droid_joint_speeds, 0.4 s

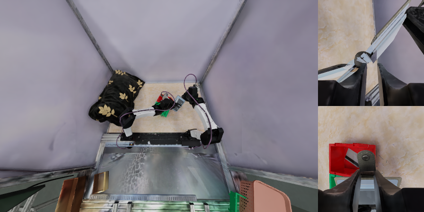R joints 10 68 64 -34 6 42, 346 -239 246, 78 4 -62, -35 -80 -49, 19. L joints -60 104 72 11 -12 -70, 279 -171 204, 63 -68 -37, -8 -53 85, 16. Camera -165 -26 972, 49 3 -87, 0 -100 -4

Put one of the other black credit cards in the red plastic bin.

[0.00, 0.00, 0.00, 0.00, 0.00, 0.00, 1.00, 0.01, 0.00, 0.01, 0.00, 0.01, 0.00, 0.82]
